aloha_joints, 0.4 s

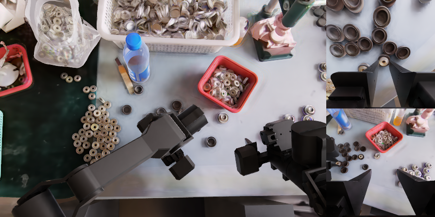R joints 13 52 40 -43 -1 -1, 240 -250 142, 55 14 -82, 26 -97 0, 60. L joints -54 122 89 -57 0 0, 234 -13 23, 0 0 -100, -81 -59 0, 22. Camera 149 -3 741, 28 -1 -96, -2 -100 0
[-0.948, 2.134, 1.562, -0.995, -0.003, 0.000, 0.25, 0.233, 0.914, 0.706, -0.755, -0.014, -0.022, 0.70]

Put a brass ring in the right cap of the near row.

[-0.889, 2.033, 1.528, -1.055, 0.002, -0.087, 0.35, 0.233, 0.914, 0.706, -0.755, -0.014, -0.022, 0.69]
